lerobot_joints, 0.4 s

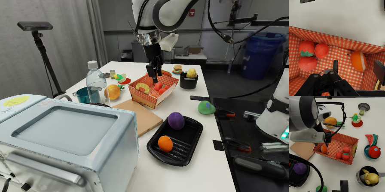R joints -21 9 18 -123 -13 121 14, 511 -65 166, -17 -14 -98, 15 97 -16, 62. Camera 412 573 434, 22 -84 -50, -97 -24 -3
{"j1.pos": -21.2, "j2.pos": 8.6, "j3.pos": 17.8, "j4.pos": -122.7, "j5.pos": -12.9, "j6.pos": 121.4, "j7.pos": 14.4, "grip.pos": 70}

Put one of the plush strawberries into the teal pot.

{"j1.pos": -24.5, "j2.pos": 23.1, "j3.pos": 12.2, "j4.pos": -107.6, "j5.pos": -21.2, "j6.pos": 117.5, "j7.pos": 2.0, "grip.pos": 70}
